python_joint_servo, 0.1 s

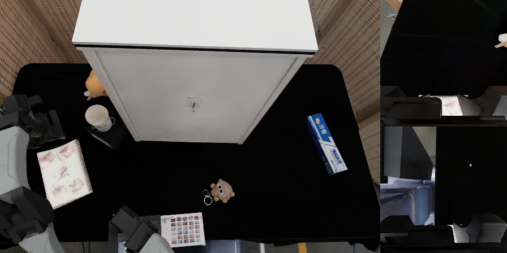R joints 61 120 86 -50 -5 -40, 199 80 18, -3 15 -99, 98 20 0, 53. L joints 30 144 131 -58 -1 -1, 455 509 35, 28 17 -95, 50 -86 -1, 73. Camera 239 -1 906, 36 2 -93, 13 -99 3
right.servo_j([1.064, 2.090, 1.507, -0.869, -0.094, -0.703])
right.gripper.move(0.053)
left.servo_j([0.516, 2.518, 2.294, -1.019, -0.011, -0.009])
left.gripper.move(0.073)

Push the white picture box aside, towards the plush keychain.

right.servo_j([1.027, 2.027, 1.414, -0.847, -0.092, -0.743])
left.servo_j([0.521, 2.552, 2.277, -0.973, -0.010, -0.022])
left.gripper.move(0.074)
